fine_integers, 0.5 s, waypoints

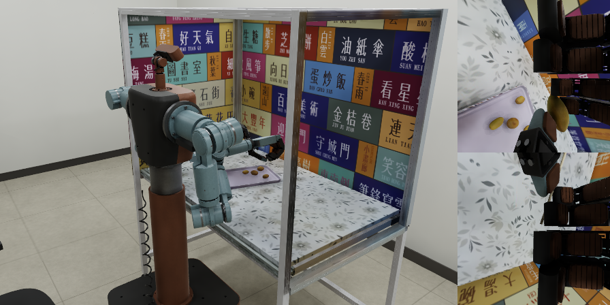R 362 -263 230, 11 -20 -97, -87 45 -19, 0, tips -70 -83 97, -68 -97 102, -39 -86 79, -14 -82 62, 5 -92 53. L 529 143 179, 49 -16 -86, 84 -19 51, 13, tips -69 84 97, -73 117 109, -43 108 98, -12 83 62, 8 92 53. Camera -723 -1440 851, 56 76 -34, 81 -59 0
36158,-26296,23049,15972,-26684,3650,0,-7018,-8294,9720,-6814,-9703,10221,-3949,-8648,7911,-1407,-8162,6225,550,-9180,5265,52897,14254,17931,20951,16443,4117,1335,-6940,8440,9707,-7293,11711,10911,-4321,10787,9761,-1212,8264,6163,827,9164,5283

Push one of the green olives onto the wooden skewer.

36136,-26272,23011,15979,-26700,3634,0,-7040,-8275,9753,-6809,-9692,10215,-3949,-8650,7916,-1406,-8136,6167,550,-9185,5280,53541,18124,17353,19186,18526,3642,1038,-6905,8435,9701,-7271,11657,10887,-4306,10739,9729,-1209,8235,6097,827,9167,5289
